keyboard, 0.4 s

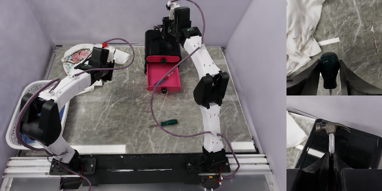R 119 625 748, -35 46 81, 93 10 35, 10. L -173 715 543, 6 70 71, 97 11 -20, 35. Camera 860, 2 86 50, 100 -2 0

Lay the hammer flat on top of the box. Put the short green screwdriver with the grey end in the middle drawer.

R> f16 k1 x10 L> x35
